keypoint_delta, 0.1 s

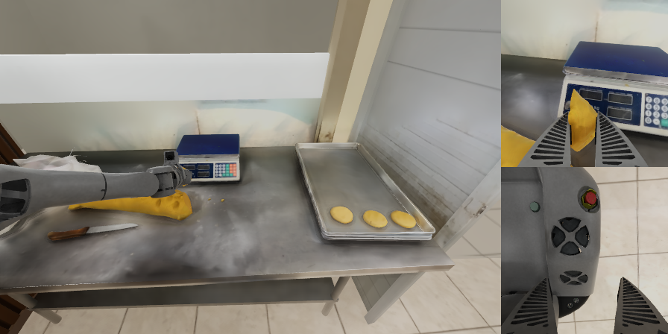R 254 1049 -77, 0 100 -2, 100 0 1, 119. L -301 561 714, -14 57 81, 98 -3 19, 44. Base. Camera 647, 0 59 81, 100 0 0

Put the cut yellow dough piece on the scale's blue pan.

R500500500504500500495500500 L500497500504499502495500500 B500500500
